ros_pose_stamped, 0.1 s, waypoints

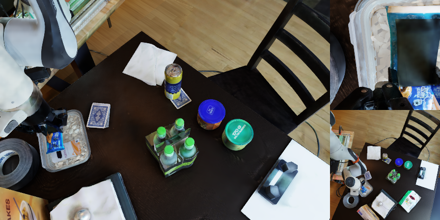R 325 -354 119, -1 0 -100, 70 72 -1, 36. Camera 743 -429 774, -23 40 -89, 87 50 0
pose: {position: {x: 0.3251, y: -0.3535, z: 0.1192}, orientation: {x: -0.376, y: -0.927, z: 0.004, w: 0.003}}
gripper: {position: 0.0363}

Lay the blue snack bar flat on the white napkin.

pose: {position: {x: 0.3227, y: -0.3479, z: 0.1246}, orientation: {x: -0.381, y: -0.925, z: 0.000, w: 0.004}}
gripper: {position: 0.0361}
